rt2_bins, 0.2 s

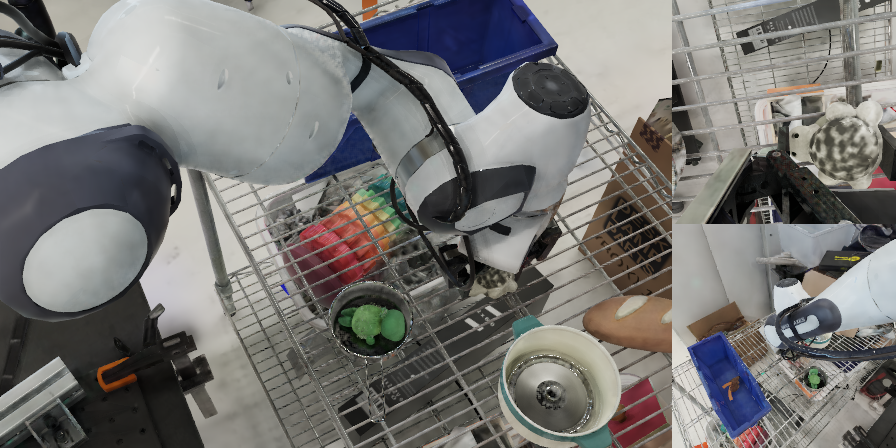R 718 110 9, -1 -1 -100, 100 -6 -1, 62. Camera 365 -259 904, 20 49 -85, 92 -39 0

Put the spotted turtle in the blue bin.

0 129 128 129 129 128 129 194
